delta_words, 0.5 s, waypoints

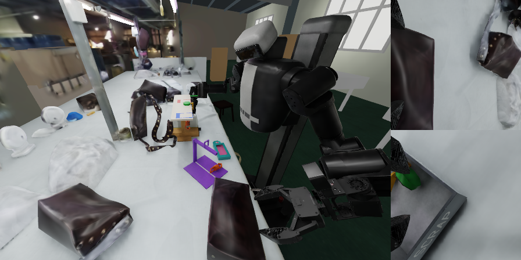R -59 606 1275, -23 97 -3, 63 13 -77, 57. L 175 453 251, -80 57 18, 21 -3 98, 92. Camera 662, 0 52 86, 100 1 0

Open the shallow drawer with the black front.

R right 1 up 11 tipaway 0 open 1
